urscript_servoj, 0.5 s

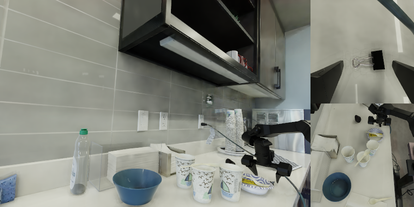R joints -38 124 114 -65 21 53, 341 -338 30, -3 -42 -91, -100 6 1, 77. Camera 151 564 295, 75 -66 8, -66 -75 6
servoj([-0.6564, 2.1722, 1.9826, -1.1351, 0.3584, 0.9223])
rq_move(25)

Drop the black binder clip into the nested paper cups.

servoj([-0.6635, 2.1942, 1.9598, -1.0988, 0.3648, 0.9319])
rq_move(119)
